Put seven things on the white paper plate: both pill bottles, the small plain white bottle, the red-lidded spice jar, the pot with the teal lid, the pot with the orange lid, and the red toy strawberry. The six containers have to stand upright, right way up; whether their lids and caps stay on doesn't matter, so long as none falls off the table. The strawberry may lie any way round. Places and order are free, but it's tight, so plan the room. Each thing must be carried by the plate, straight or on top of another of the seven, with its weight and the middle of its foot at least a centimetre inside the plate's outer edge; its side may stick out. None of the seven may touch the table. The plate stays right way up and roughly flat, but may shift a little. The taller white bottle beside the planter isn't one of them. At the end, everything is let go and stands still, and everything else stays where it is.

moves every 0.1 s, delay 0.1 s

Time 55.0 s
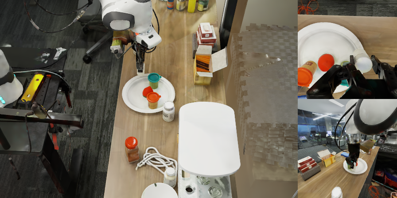C551 R490772505497600500506500600033e389646497

R486499458
R487504461500499497490
R489508466500499497490
R492509473500500497490
R496513482500500497490
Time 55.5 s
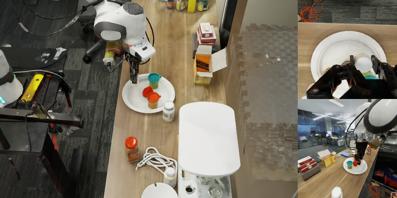C551 R485773490497600500506500600033e386644493

R499514488499500497490
R501514492499499497490
R503514493499499497490
R505513493499499497490
R506514494499500497490
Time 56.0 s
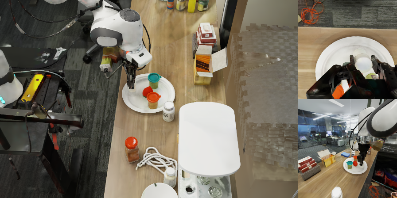C551 R482776487497600501506500600033e386644492

R507515494
R507516494
R507515495
R507511495
R508508495
